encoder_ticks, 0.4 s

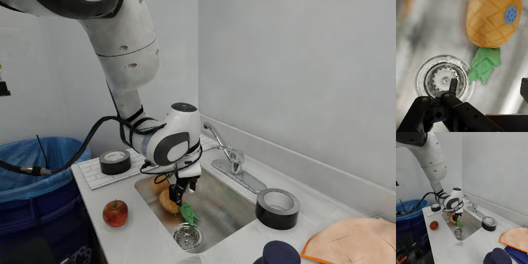R joints 2 39 10 -121 6 167 82, 587 146 -38, 12 16 -98, 97 20 15, 78. Camera 165 -341 455, 65 66 -37, 71 -70 -1
2073,2490,2166,677,2119,3950,2978,78

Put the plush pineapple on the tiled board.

2115,2620,2138,781,2116,3982,2993,78
